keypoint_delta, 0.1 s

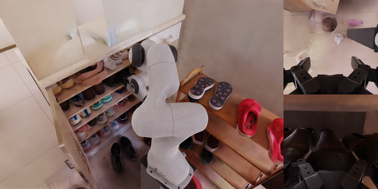R -170 942 1041, -63 7 77, 77 0 63, 74. L -582 548 184, 0 100 1, 66 1 -75, 85. Camera 862, 0 75 67, 100 0 0

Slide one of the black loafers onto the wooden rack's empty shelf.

R498500501532500526470500474
